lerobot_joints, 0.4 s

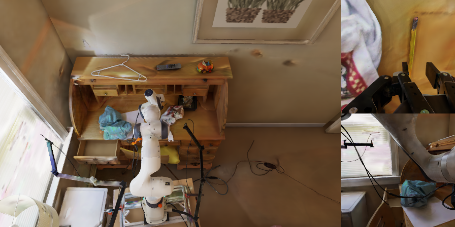R joints -7 49 0 -82 -21 147 54, 781 -120 234, 24 -23 -94, 69 72 0, 28. Camera -377 -51 1838, 56 -8 -83, -14 -99 1
{"j1.pos": -6.6, "j2.pos": 49.3, "j3.pos": -0.4, "j4.pos": -82.4, "j5.pos": -20.7, "j6.pos": 147.1, "j7.pos": 53.9, "grip.pos": 33}

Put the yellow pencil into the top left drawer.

{"j1.pos": -6.8, "j2.pos": 51.0, "j3.pos": -0.5, "j4.pos": -81.0, "j5.pos": -20.7, "j6.pos": 147.5, "j7.pos": 53.9, "grip.pos": 34}
